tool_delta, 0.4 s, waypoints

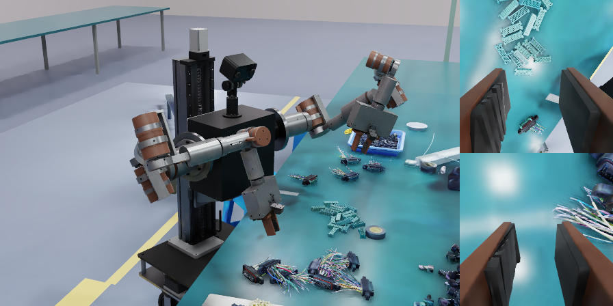R 127 771 1454, 30 94 -19, -46 -3 -89, 23. L 433 614 1733, -33 94 -4, -92 -33 -20, 31. Base. Camera 861, 0 34 94, 100 0 0

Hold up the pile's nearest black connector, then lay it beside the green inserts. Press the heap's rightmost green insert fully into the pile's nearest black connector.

R434605498489498541499 L500500500500500500499 B500500499
